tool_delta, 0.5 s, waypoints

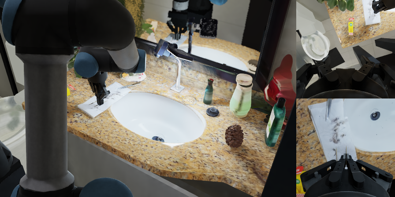R -183 821 1015, 0 100 0, 61 0 -79, 2. L -459 590 1037, 0 100 0, 61 0 -79, 85. Camera 852, 0 62 78, 100 0 0

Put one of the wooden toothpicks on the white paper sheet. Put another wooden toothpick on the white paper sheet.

R500500500500500500511 L500500501500500500501
